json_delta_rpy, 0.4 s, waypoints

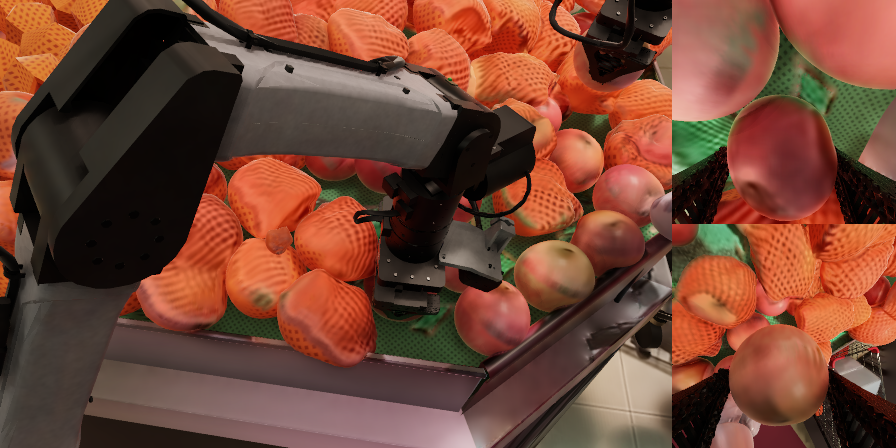R 480 -266 194, 32 -4 -95, 82 -48 30, 81. L 261 -29 31, 9 11 -99, -100 3 -9, 83. Camera -77 -1 548, 63 7 -78, 8 -100 -3

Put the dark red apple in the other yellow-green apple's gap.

{"right": {"position": {"x": 0.2, "y": 0.0, "z": 0.0}, "rotation": {"roll": 0.0, "pitch": -0.1, "yaw": 0.0}, "grip": 0.75}, "left": {"position": {"x": 9.5, "y": -17.9, "z": 4.6}, "rotation": {"roll": -1.9, "pitch": -1.4, "yaw": 0.5}, "grip": 0.77}}
